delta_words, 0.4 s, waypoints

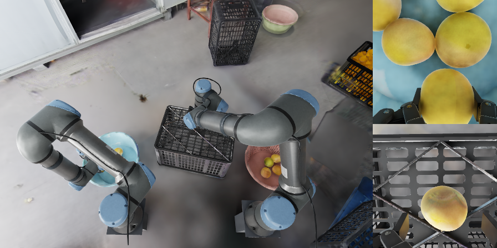R 92 1062 661, 0 100 0, 98 -1 -22, 87. L -561 1342 452, 0 100 0, 33 0 -95, 57. Camera 1409, 1 86 51, 100 -1 0

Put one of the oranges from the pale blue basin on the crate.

R right 100 up 30 near 40 ccw 6 open 1 L right 30 up 120 away 10 tipaway 1 ccw 1 close 39
